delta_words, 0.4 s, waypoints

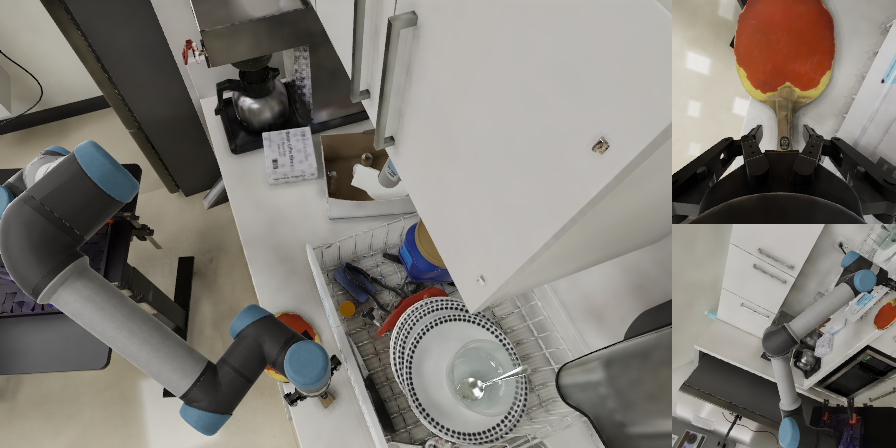R -45 1037 120, 0 100 0, 78 0 63, 63. Camera 1076, 0 89 46, 100 0 0

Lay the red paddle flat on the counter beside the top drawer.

R right 1 down 18 away 3 tipaway 0 close 46
